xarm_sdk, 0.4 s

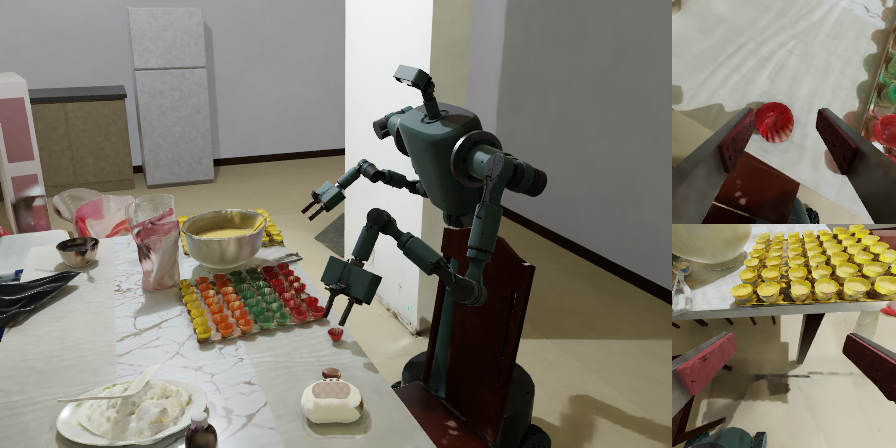R 328 -411 71, 80 1 -60, -3 -100 -5, 86. L 502 361 62, 50 21 -84, 48 -88 6, 47. Camera 976 1677 827, -32 -88 -34, -94 34 0
right.set_servo_cartesian([328.0, -410.5, 70.6, -175.5, -53.3, -5.1])
right.set_gripper_position(850)
left.set_servo_cartesian([502.1, 361.2, 61.8, 176.0, -32.5, 30.7])
left.set_gripper_position(469)

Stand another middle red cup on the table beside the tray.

right.set_servo_cartesian([328.0, -410.3, 70.5, -175.5, -53.2, -5.0])
left.set_servo_cartesian([520.3, 319.0, 60.7, 180.7, -29.5, 16.8])
left.set_gripper_position(470)
